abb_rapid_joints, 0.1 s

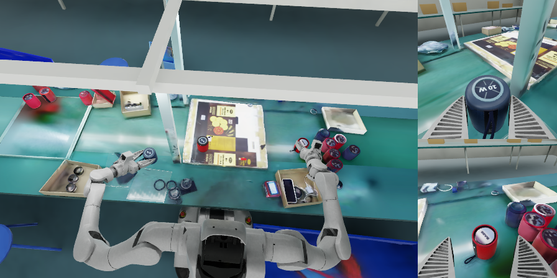R joints -73 -54 10 -105 72 -47 -29, 638 -506 164, 79 -19 -59, -23 -97 1, 114. L joints 104 56 -29 -91 -37 12 -50, 490 441 124, 71 -47 -53, -57 -82 -2, 77. Camera -106 44 1336, 53 3 -85, 9 -100 2
T_ROB_R: MoveAbsJ [-73.0,-53.7,10.0,-105.0,72.0,-46.9,-28.6], vmax, fine, tool0;
T_ROB_R: g_MoveTo 113.7;
T_ROB_L: MoveAbsJ [103.9,56.3,-29.2,-91.2,-37.3,11.8,-50.0], vmax, fine, tool0;
T_ROB_L: g_MoveTo 77.4;

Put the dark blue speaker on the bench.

T_ROB_R: g_MoveTo 115.1;
T_ROB_L: MoveAbsJ [117.6,50.9,-37.7,-102.5,-37.0,11.8,-49.4], vmax, fine, tool0;
T_ROB_L: g_MoveTo 36.1;
